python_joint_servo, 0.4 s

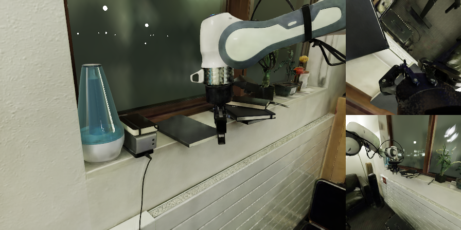R joints -2 45 23 -67 -19 104 -20, 709 148 -7, -9 -7 -99, -67 75 1, 45. Camera 317 683 278, 72 -62 -31, -65 -76 0
arm.servo_j([-0.036, 0.781, 0.401, -1.174, -0.324, 1.808, -0.342])
arm.gripper.move(0.045)

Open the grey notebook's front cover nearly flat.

arm.servo_j([-0.030, 0.782, 0.402, -1.154, -0.324, 1.807, -0.337])
arm.gripper.move(0.044)
